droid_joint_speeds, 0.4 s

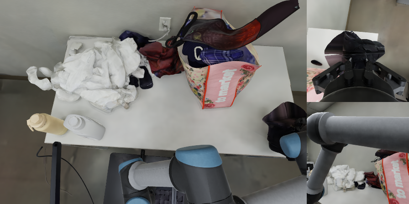R joints -247 -57 70 -121 -85 9, 449 -662 239, 20 -23 -95, -95 -28 -14, 38. Camera 236 -24 1046, 29 5 -96, 18 -98 0

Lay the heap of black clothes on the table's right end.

[0.06, 0.07, -0.01, -0.06, -0.02, 0.06, 1.00]
